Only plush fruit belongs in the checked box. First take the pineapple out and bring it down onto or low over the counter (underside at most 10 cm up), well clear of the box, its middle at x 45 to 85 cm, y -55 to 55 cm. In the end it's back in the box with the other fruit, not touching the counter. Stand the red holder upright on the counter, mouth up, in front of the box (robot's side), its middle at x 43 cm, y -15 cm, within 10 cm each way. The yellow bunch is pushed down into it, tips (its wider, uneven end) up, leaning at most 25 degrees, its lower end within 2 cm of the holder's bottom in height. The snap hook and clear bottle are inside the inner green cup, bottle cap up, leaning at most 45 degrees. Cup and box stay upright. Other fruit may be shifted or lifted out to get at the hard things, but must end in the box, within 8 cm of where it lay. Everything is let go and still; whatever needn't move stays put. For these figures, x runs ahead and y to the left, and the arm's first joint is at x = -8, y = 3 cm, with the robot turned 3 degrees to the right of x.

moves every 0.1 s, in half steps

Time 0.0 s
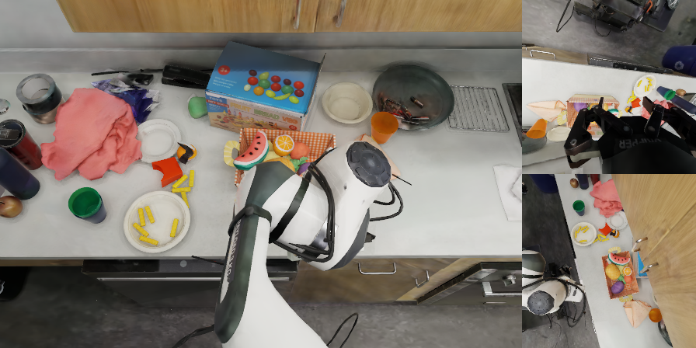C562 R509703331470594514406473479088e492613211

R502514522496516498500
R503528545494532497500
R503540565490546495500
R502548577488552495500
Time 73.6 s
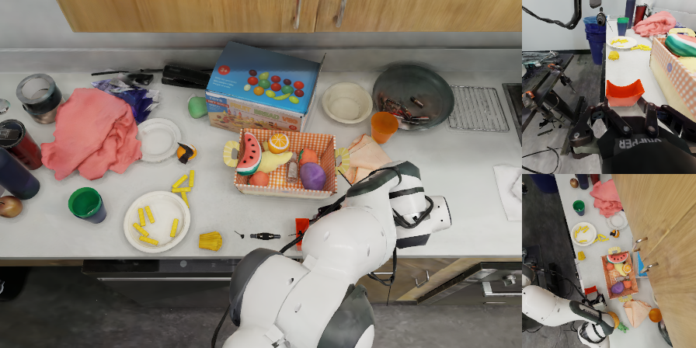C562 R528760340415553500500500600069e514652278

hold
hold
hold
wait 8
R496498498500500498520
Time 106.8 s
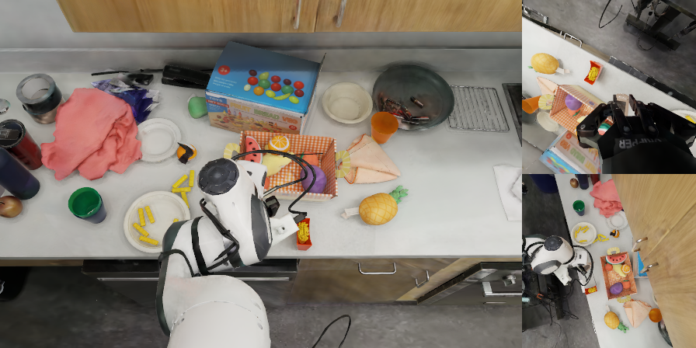C562 R497735338517598512415521451033e487614226

R453512489514452499490
R457522504514454497490
R458528516512454497490
R460530522512456497490
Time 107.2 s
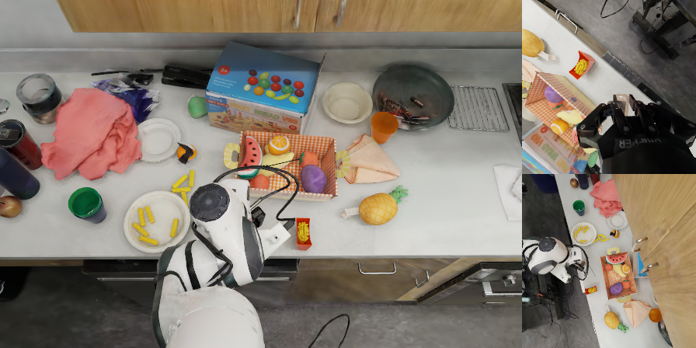C562 R491743334514598516426521436033e487614227

R455542527510456499490
R452550531510454499490
R456546534510456499490
R460544534510462501490
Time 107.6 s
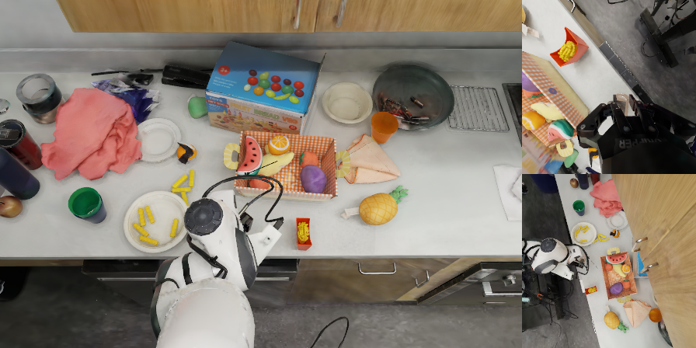C562 R485754333511598517439521423033e485615234

R466536535512468501490
R470526533512474501490
R474516534512478501490
R479504532512482501490
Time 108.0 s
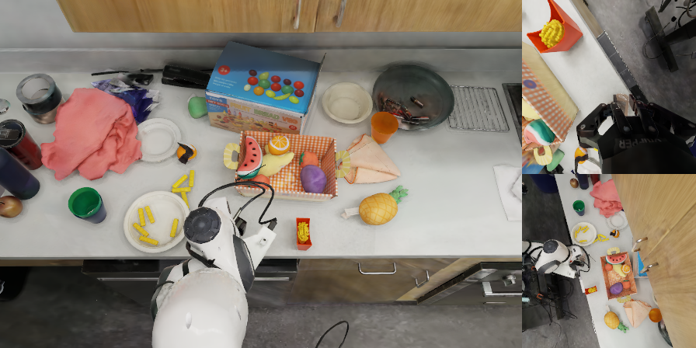C562 R482762333509598518447520418033e483617241

R482496534512484501490
R486492535512488501490
R488490535512490501490
R488490535512490501490
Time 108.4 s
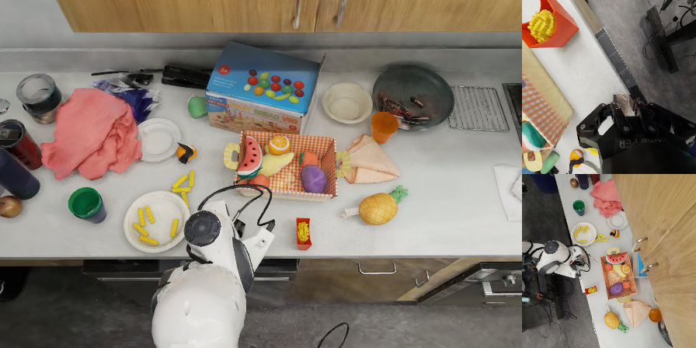C562 R481765333509598518448520417033e482619244

R488492535512490501490
R490494535512490501490
R491496533512490501490
R493496531510490501490
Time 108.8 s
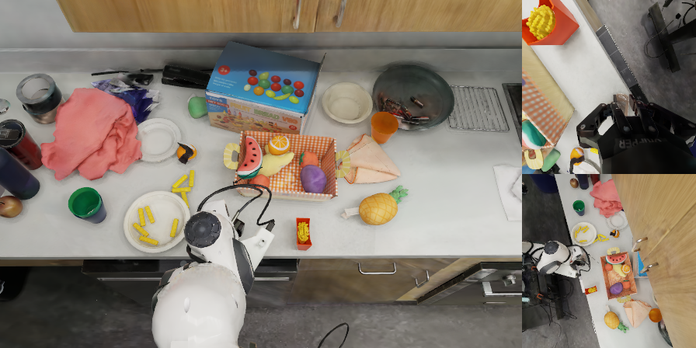C562 R481766334508598520448521417033e482619245

R493496527508492501490
R493494527508492501490
R493494527508492501490
R493494527508492501490
R493494527508492501490
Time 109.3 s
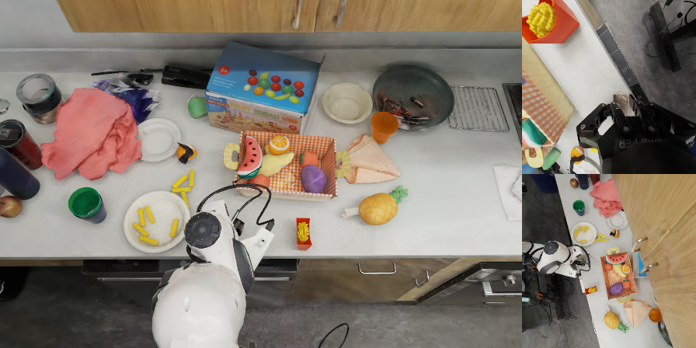C562 R480766335508597521449522417033e482619245

R496496524508492499490
R498494520506494499490
R501494514
R503494508
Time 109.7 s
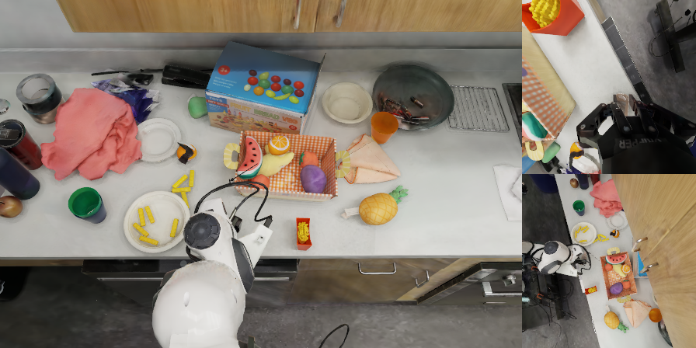C562 R479766337507597524452524415033e481620247

R504494504
R504494502
R502494500
R500494500
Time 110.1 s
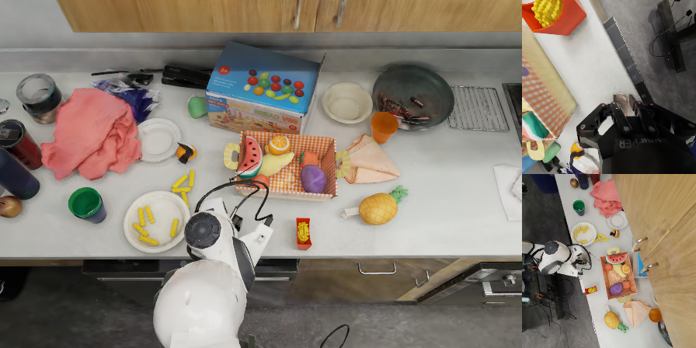C562 R480766337508597524453525415033e482620247

R500494500
R498494500
R498494500
R500494500
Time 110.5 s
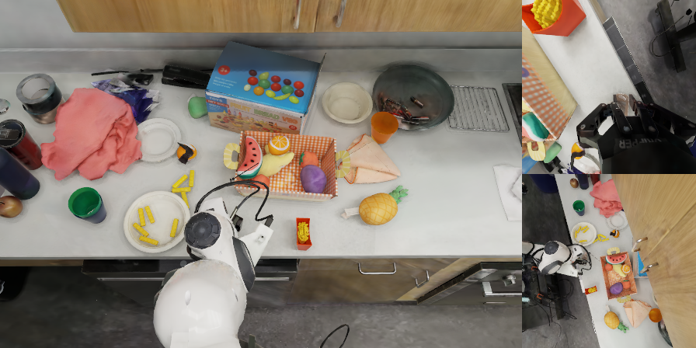C562 R480766337508597524452525416033e482620247

R500494500
R500496498
R500496498
R500496498
R500496498500500500533
R500496498500500500533
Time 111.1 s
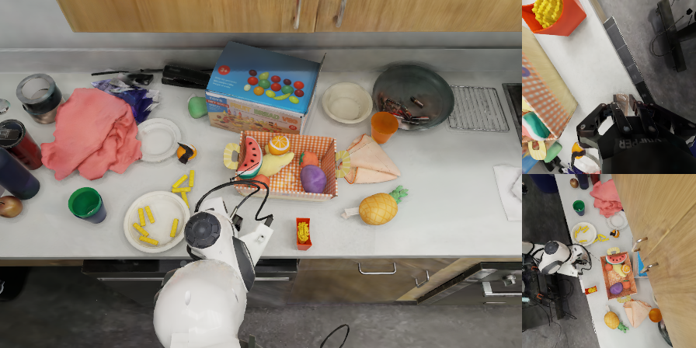C562 R480765338508597524452525416037e482620247

R500496498500500500533
R500498496498500500526
R500500496498500500518
R501502494498500500509
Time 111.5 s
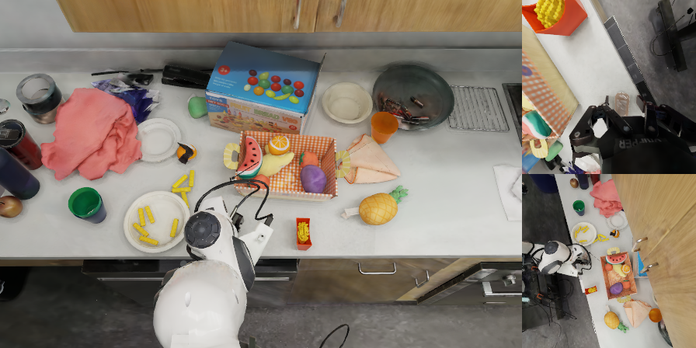C562 R480765338507597525452525416066e482619247

R501502494
R501502494
R500502496
R498500496
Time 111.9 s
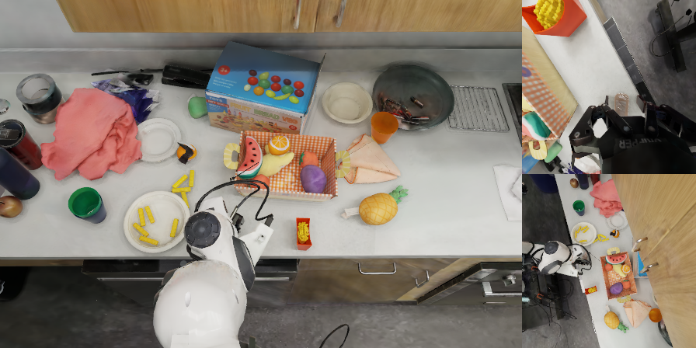C562 R480765338508597524452525416066e482619247

hold
hold
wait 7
R493498505489502491500
R487496511478504482500
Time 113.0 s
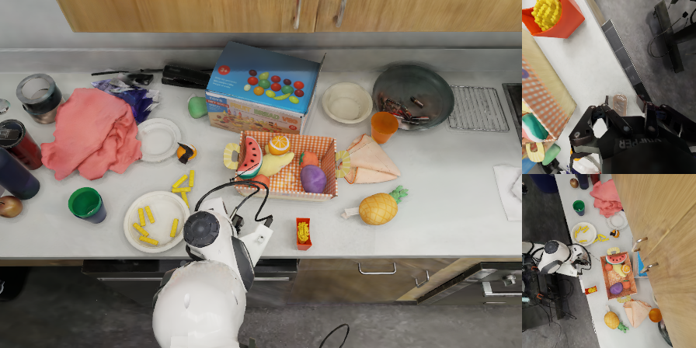C562 R480765336509597520452522415066e481619246

R480490522470506475500
R470486535469508471500
R470492541467510466500
R473502543468512464500
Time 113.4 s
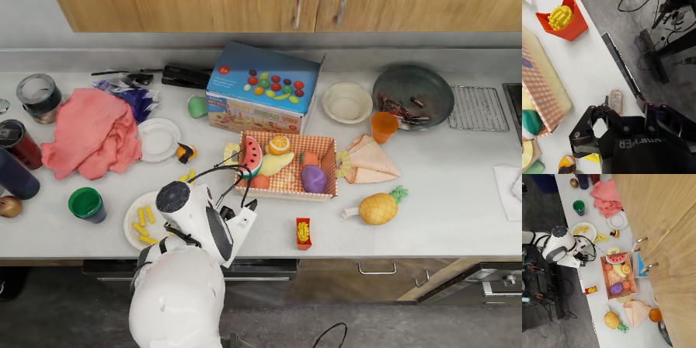C562 R477761336522597503452514413066e478620247

R475516546468512464500
R477526548466512464500
R477532548467512466500
R479536548471510469500
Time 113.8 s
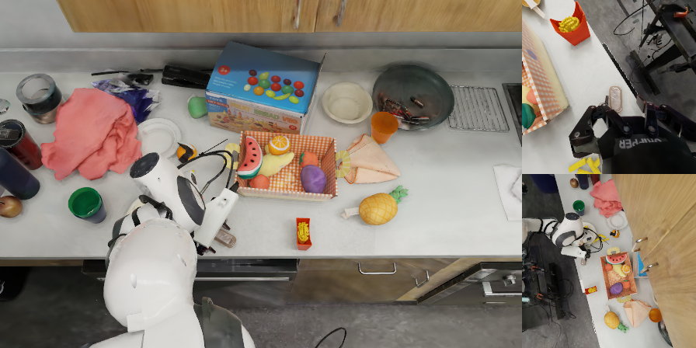C562 R473760337537592484451505413066e472626256

R481536548477510471500
R483536545481508472500
R483534543481508474500
R484532541481508474500
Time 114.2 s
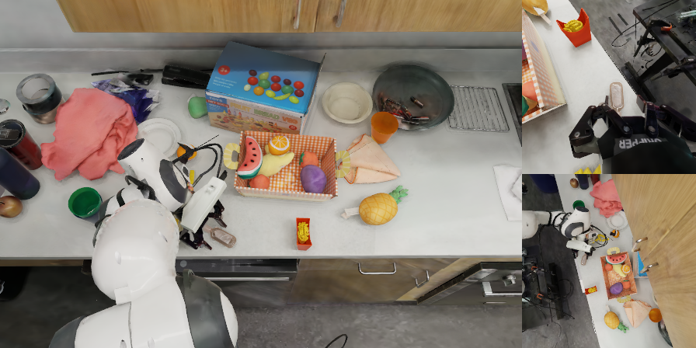C562 R471761339546584472449499414066e466633265

R486530539486508478500
R490528537494506483500
R494528534499504488500
R497524528503504490500
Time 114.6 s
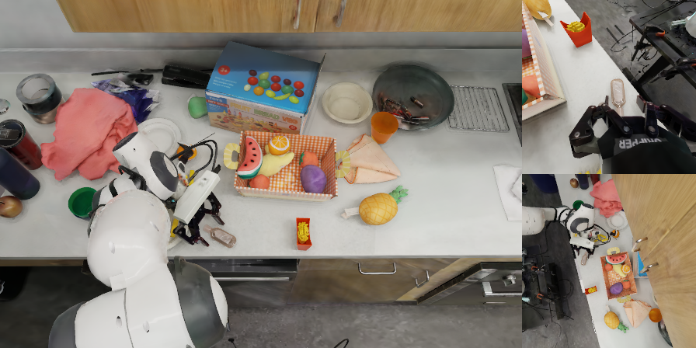C562 R470763341550580466448497415066e462639270

R500520522503504492500
R500520520505504492500
R500518516503502494500
R501516512
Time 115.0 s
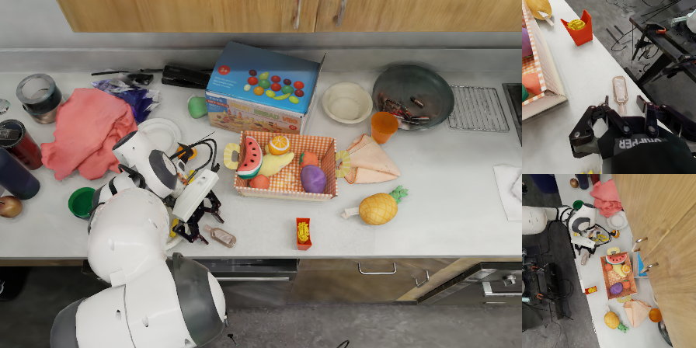C562 R469765343551579466446498416066e461641271

R503510508
R504502504
R504496502
R504494500
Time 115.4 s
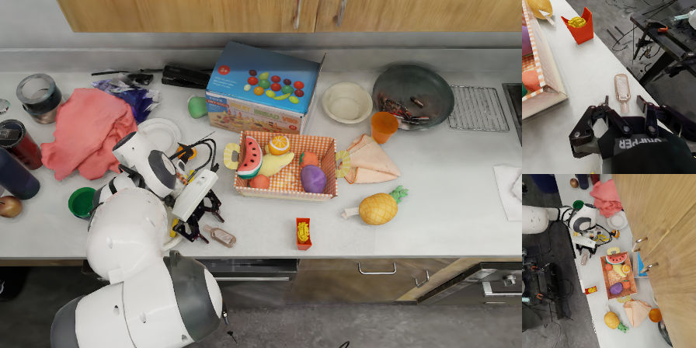C562 R469766344552579466446499416066e460643273

R502494498
R502496496
R502496496
R502496496
R502496496
R502496496
R502496496
R502496496500500500460
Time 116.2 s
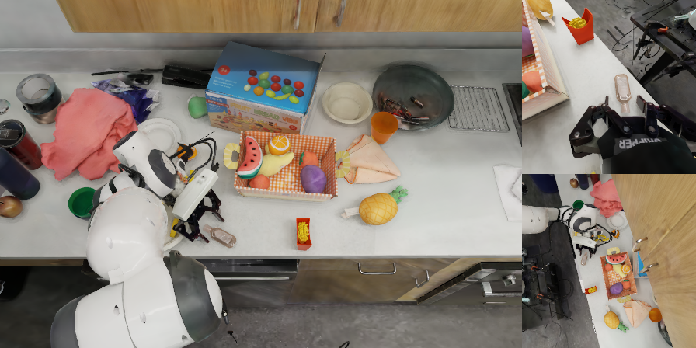C562 R470766345552579466446500416065e460643272

R502496496500500500460
R502498496500500500460
R502500496500498500460
R500500496500498500460
